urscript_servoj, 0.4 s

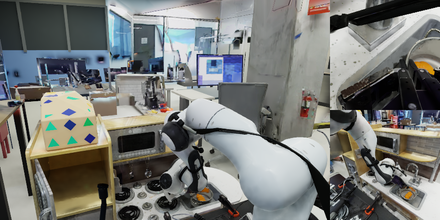R joints 18 75 -24 -87 -93 155 -33, 665 -135 4, 46 -65 -61, -74 -66 15, 9. Camera -313 407 787, 90 -35 -26, -36 -93 0
servoj([0.3112, 1.3116, -0.4227, -1.5171, -1.6159, 2.7010, -0.5677])
rq_move(229)

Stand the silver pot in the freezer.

servoj([0.4222, 0.9484, -0.4877, -1.9065, -1.6913, 2.7724, -0.5940])
rq_move(254)
